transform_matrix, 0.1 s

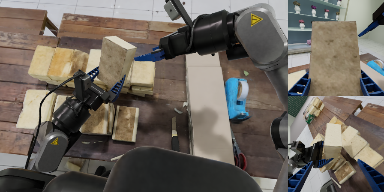R 422 65 383, -7 80 -60, 73 -37 -58, 100. L 382 174 292, 91 -40 -6, -39 -91 17, 81. Camera 137 16 883, 30 6 -95, 21 -98 0
right matrix: 0.682 0.729 -0.066 0.422 0.474 -0.370 0.799 0.065 0.558 -0.576 -0.598 0.383; gripper: 0.100
left matrix: 0.120 -0.388 0.914 0.382 0.130 -0.906 -0.402 0.174 0.984 0.167 -0.058 0.292; gripper: 0.081

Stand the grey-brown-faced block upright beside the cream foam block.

right matrix: 0.700 0.710 -0.074 0.423 0.467 -0.378 0.799 0.068 0.540 -0.594 -0.596 0.386; gripper: 0.101
left matrix: 0.120 -0.394 0.911 0.381 0.131 -0.904 -0.408 0.170 0.984 0.168 -0.057 0.291; gripper: 0.040
